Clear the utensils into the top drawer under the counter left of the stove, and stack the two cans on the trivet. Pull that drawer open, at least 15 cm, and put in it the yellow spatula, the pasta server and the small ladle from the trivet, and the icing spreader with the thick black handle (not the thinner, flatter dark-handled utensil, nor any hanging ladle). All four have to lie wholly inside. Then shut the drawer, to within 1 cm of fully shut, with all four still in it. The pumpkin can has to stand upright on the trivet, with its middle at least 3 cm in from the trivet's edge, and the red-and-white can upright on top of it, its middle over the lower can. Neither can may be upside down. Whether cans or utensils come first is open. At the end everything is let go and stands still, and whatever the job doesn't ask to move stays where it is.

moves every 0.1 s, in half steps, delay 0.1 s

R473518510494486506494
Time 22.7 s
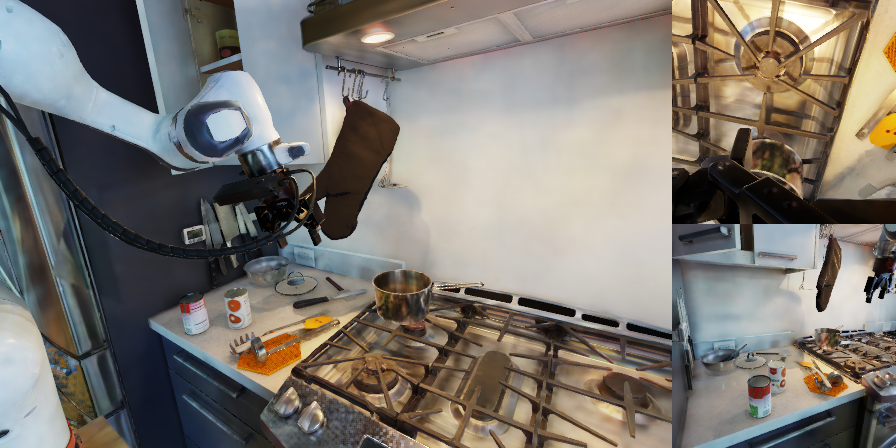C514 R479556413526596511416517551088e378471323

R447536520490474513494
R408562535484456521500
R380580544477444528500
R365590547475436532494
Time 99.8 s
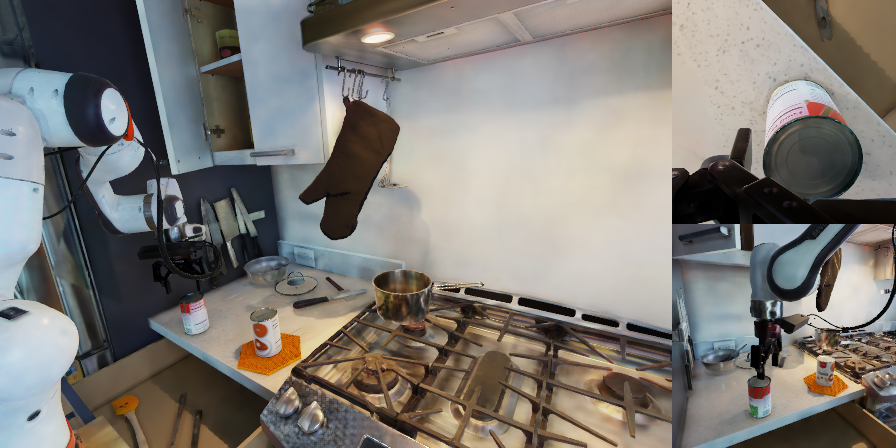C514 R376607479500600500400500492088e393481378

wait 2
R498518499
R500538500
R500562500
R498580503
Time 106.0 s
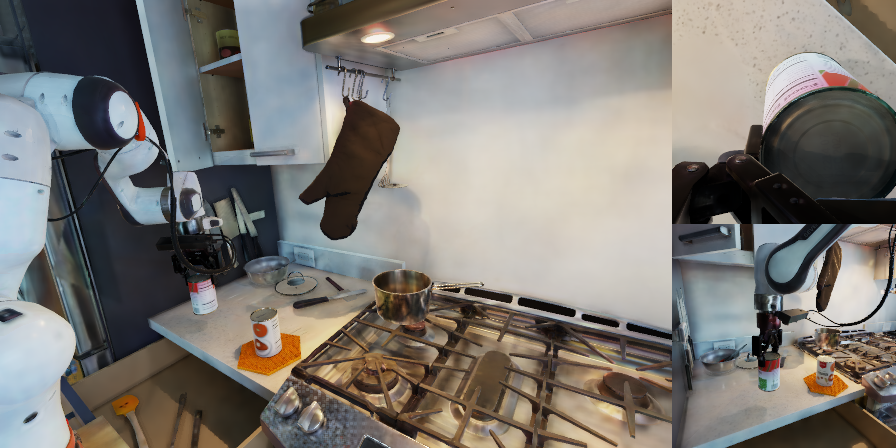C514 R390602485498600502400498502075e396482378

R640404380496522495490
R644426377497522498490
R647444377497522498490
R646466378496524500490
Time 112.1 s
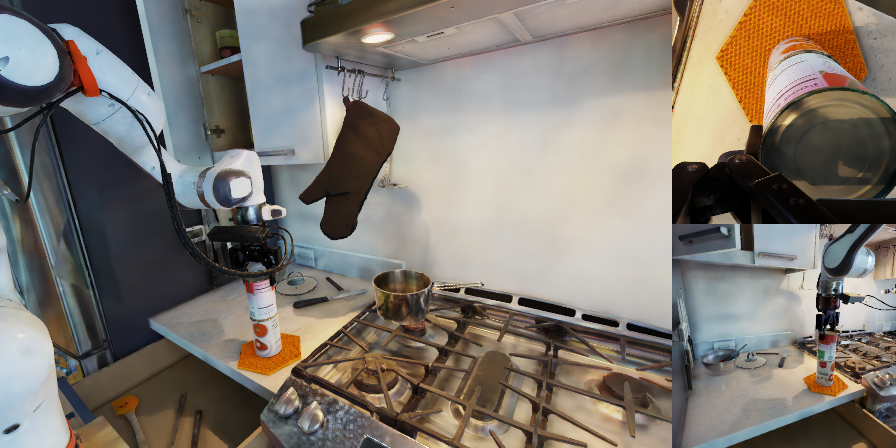C514 R442592451499600500404499529075e397472355

hold
R500498500498500499514
R500496500498500499513
R499496502500500500513
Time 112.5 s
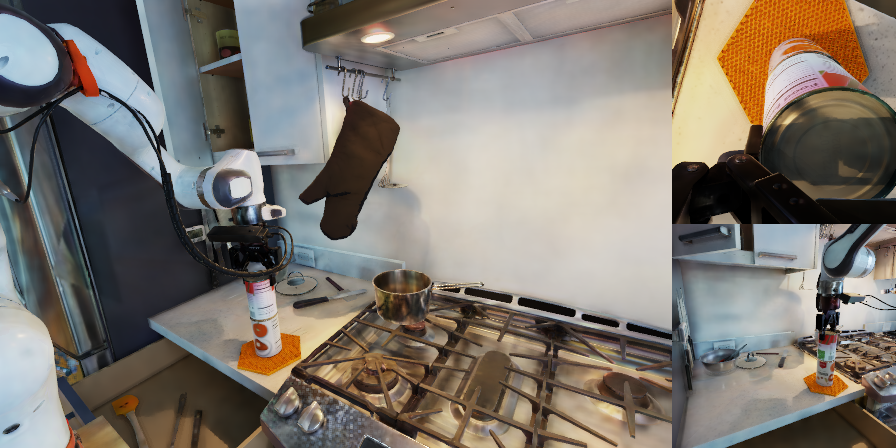C514 R443592451500600500404500529079e396472354

R497496501500500500506
R496474500
R495452497
R486432513497506501500
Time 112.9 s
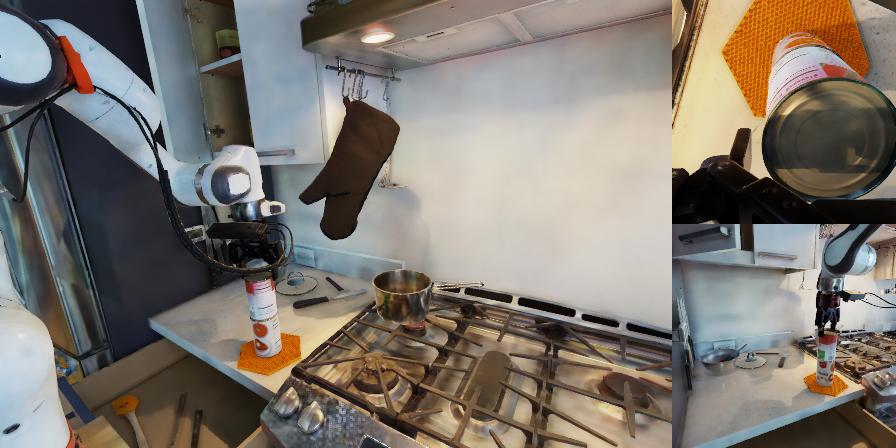C514 R443589452501600502404501529088e395471353

R477418528499512502500
R461454572503534499488
R449494609504552498488
R466550632505566496486
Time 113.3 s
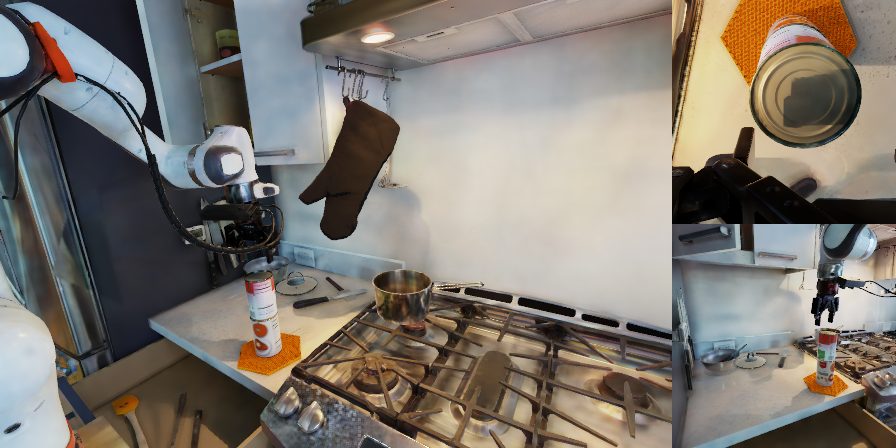C514 R441577456504600505408502539080e393471351

R489590648506572497495
R527620654509574496490
R552638650509576496494
R569642648509578496490
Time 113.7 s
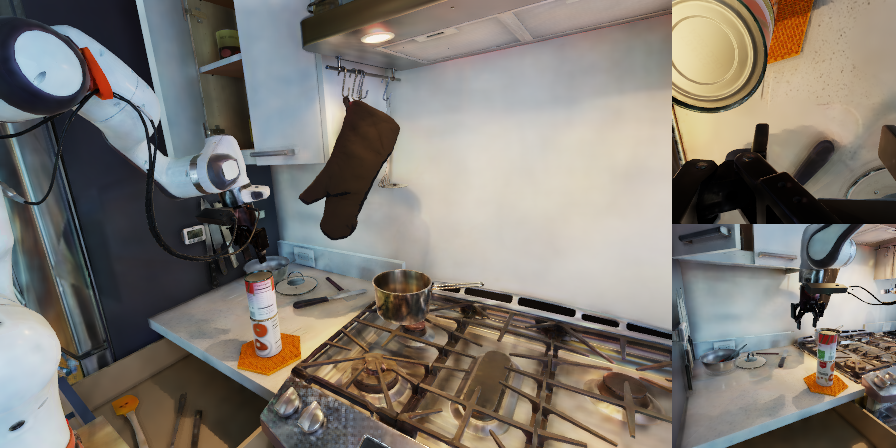C514 R437584474512599508427503569067e398474362

R576642645510578494494
R581638644509564496490
R581636644506552497494
R584630638503532499500
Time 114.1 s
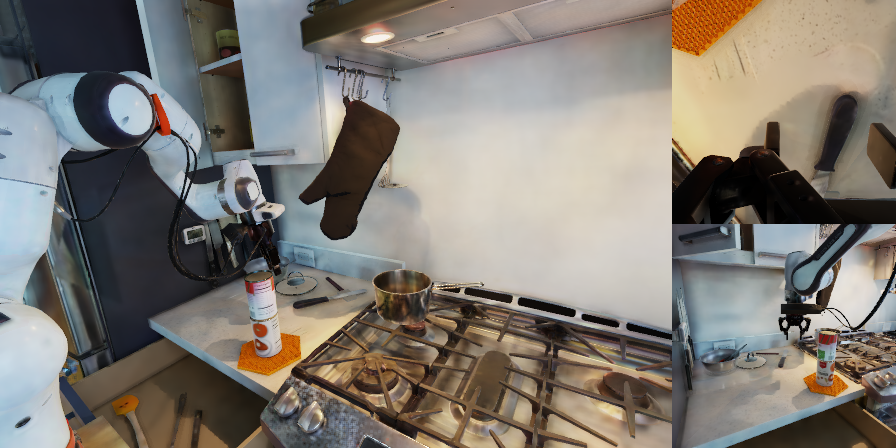C514 R447600491518598509457500590055e407486381

R588628636500518500500
R576612613497508501500
R564598590495504501500
R541574558492502502500
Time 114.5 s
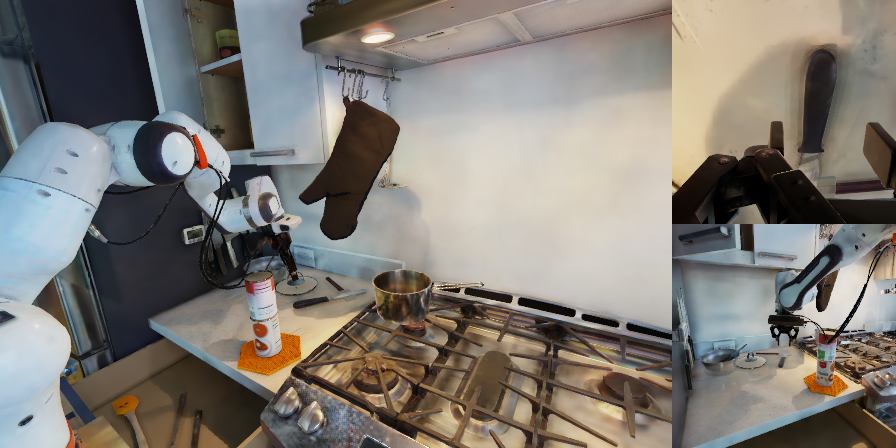C514 R458612508520597511466497594053e413501395

R522554534492500502500
R510542515492498502500
R504536505492498502500
R502536497492498502500
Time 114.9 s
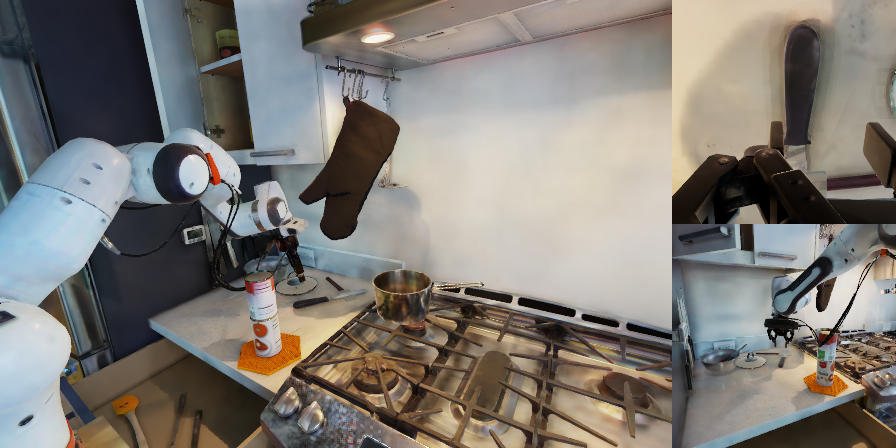C514 R461616514521597511467496594053e415510401

R503538495490498501500
R503536495492498502500
R503526499
R501514503
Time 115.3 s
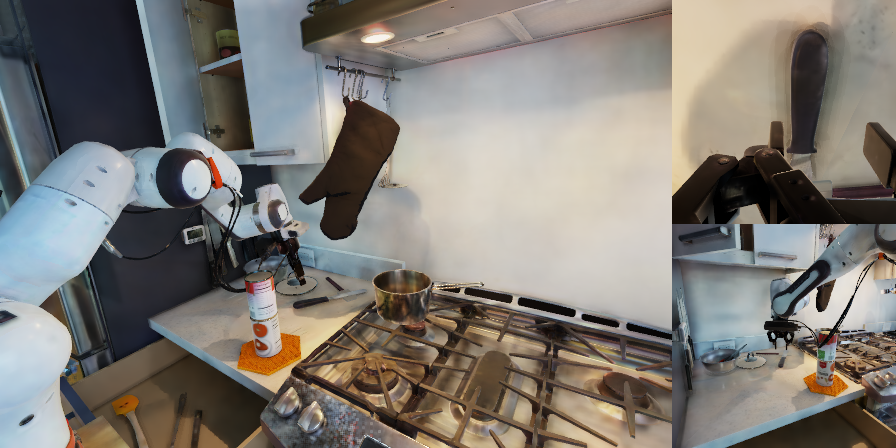C514 R462619513520598507467500594053e415512402

hold
R497494501
R497492498
R495494497
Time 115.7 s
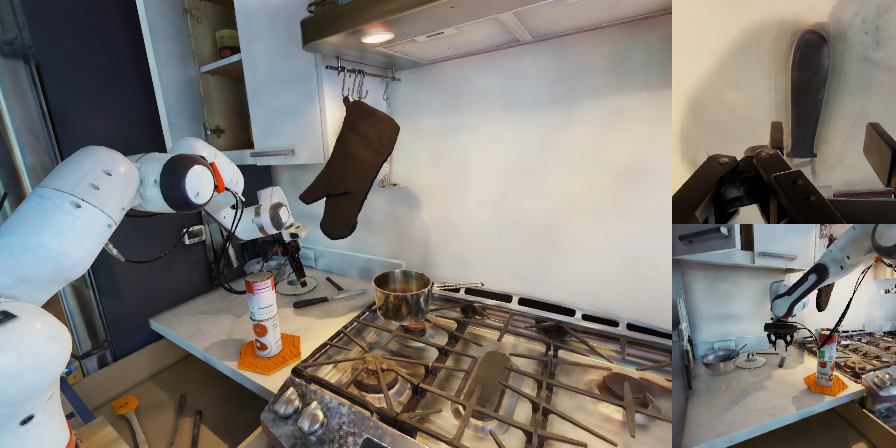C514 R462621514520598507466500594053e415514403

R496496495
R497498494
R497498494
R500498493
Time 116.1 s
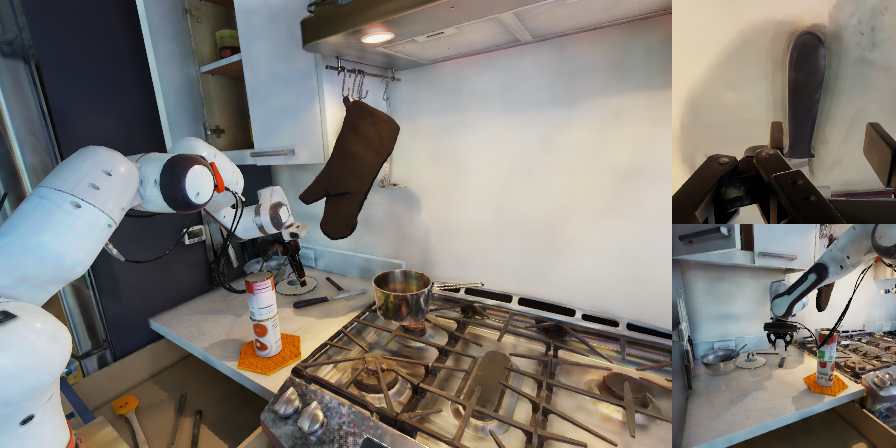C514 R462621514519598507467500594053e415514403

R500498493
R499498495
R497498494
R497498494
R497498494
R499498495
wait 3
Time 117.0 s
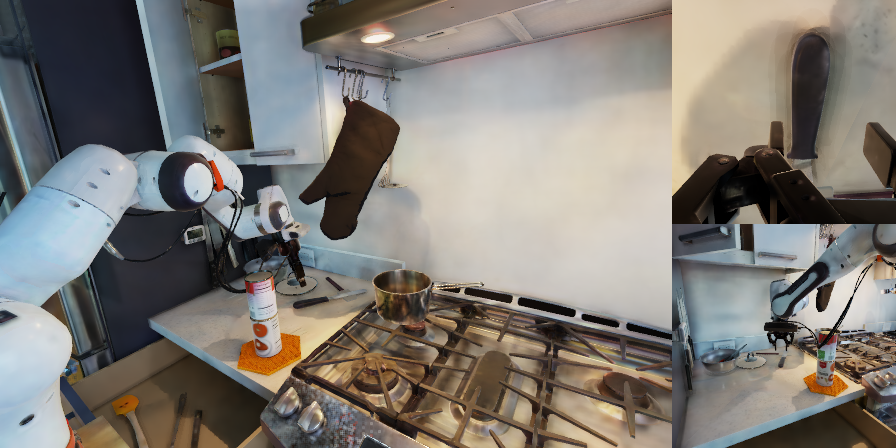C514 R462620513519598507467500594053e415513402

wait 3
R506518506
R513534510
R521558516502502501500
R527578522
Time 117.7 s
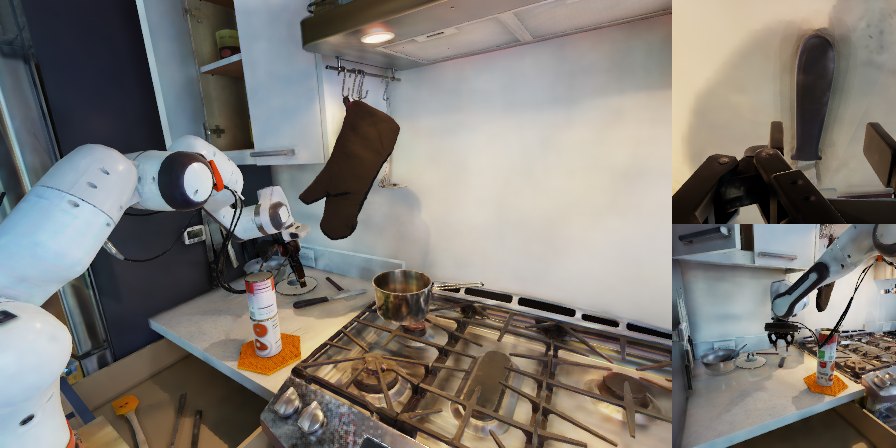C514 R462622512519598505467501594053e416514403

R529586530503502499500
R532586537
R530580540
R528574539507500500500
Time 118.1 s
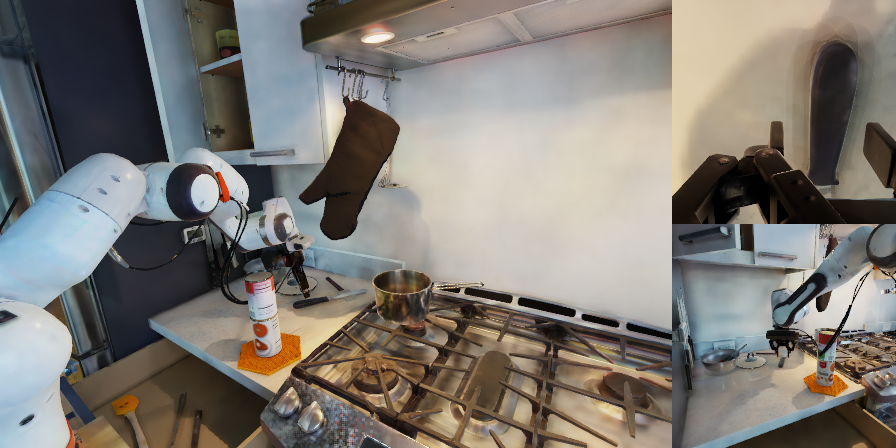C514 R465631512519598504468502595053e417519405

R524560539507500500500
R521548535507500500500
R517532531
R513522526
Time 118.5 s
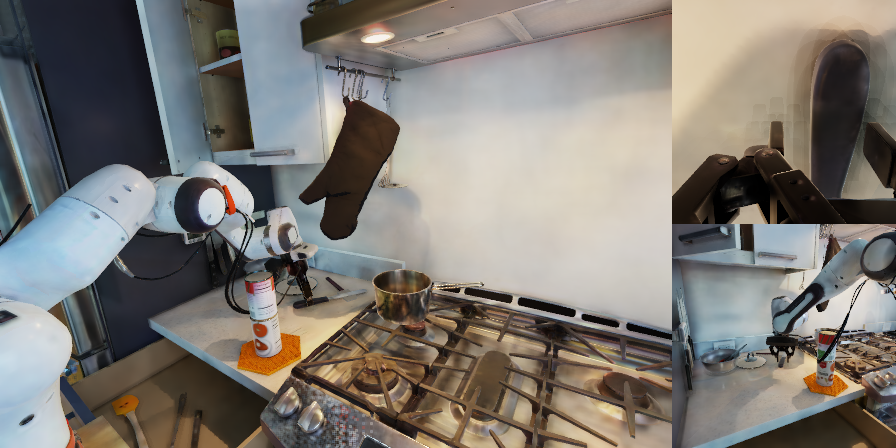C514 R466639513519598504468502595053e418525407

R511516525
R510512522
R510512522504500500460
R510514522504500500460
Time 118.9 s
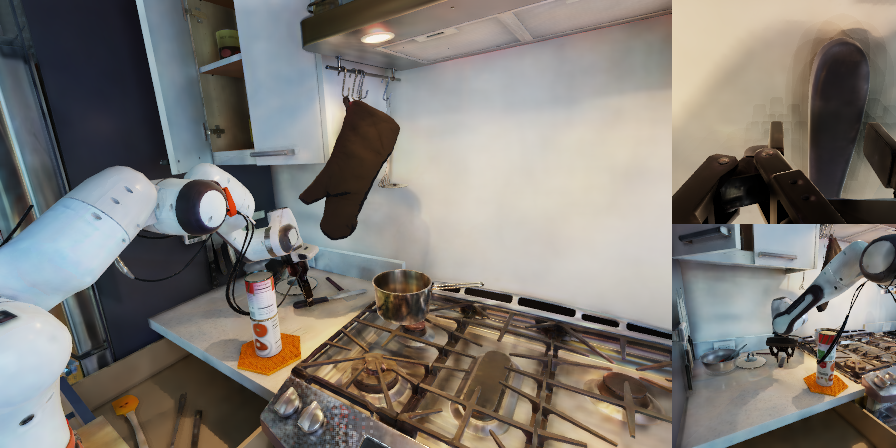C514 R467639513519598505469502595051e418526407

R510514522504500500460
R510514519503500499462
R505512515503500499470
R503512511503500499470
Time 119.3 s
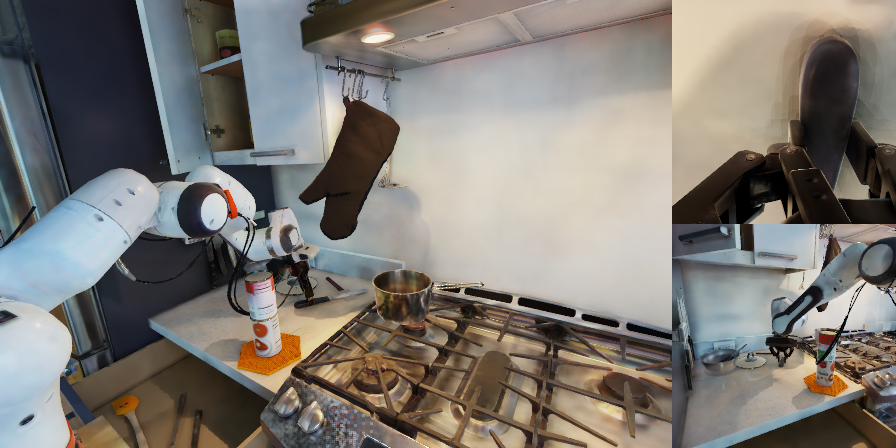C514 R468640515519598506469500595031e418528408

R502512508502500501470
R502512508
R501512505
R501512503
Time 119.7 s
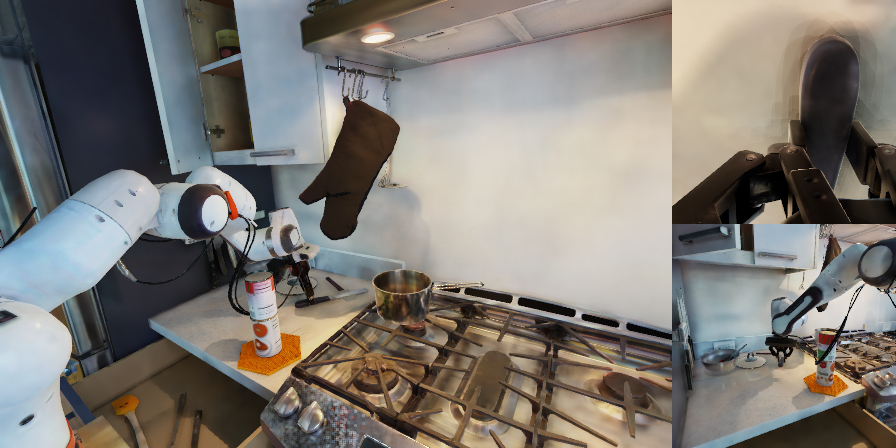C514 R468640516520598507469500595031e418529408

R499512502
R498496496
R497480494
R489450480
R481420464
R474404448
